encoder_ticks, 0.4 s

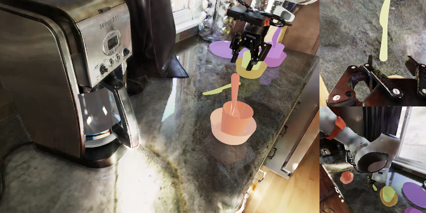R joints 87 -19 -110 -128 -7 134 88, 503 -181 81, 6 22 -97, 95 -30 0, 68. Camera 256 542 424, 52 -60 -60, -75 -67 1
3033,1829,802,594,1969,3574,3049,68

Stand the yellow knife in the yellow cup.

3149,1766,687,574,1886,3656,3109,68
